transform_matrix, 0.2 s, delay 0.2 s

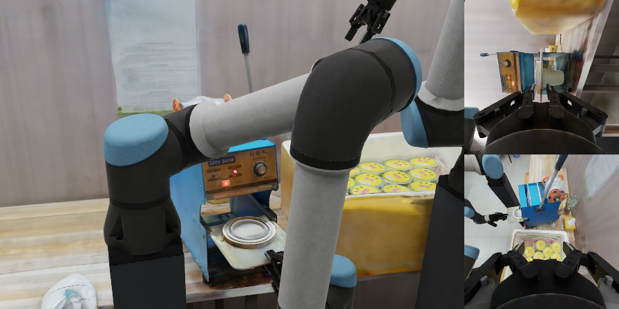R 376 -238 603, 3 50 -87, 100 -5 0, 85. L 43 110 166, 99 12 0, 0 -1 -100, 26. Camera -876 458 846, 89 -25 -39, -27 -96 0
right matrix: 0.043 0.999 0.030 0.376 0.866 -0.052 0.498 -0.238 0.499 0.005 -0.867 0.603; gripper: 0.085
left matrix: 0.122 -0.002 0.993 0.043 -0.993 -0.008 0.122 0.110 0.007 -1.000 -0.003 0.166; gripper: 0.026

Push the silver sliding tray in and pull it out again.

left matrix: 0.121 0.003 0.993 0.046 -0.993 0.000 0.121 0.111 0.001 -1.000 0.003 0.166
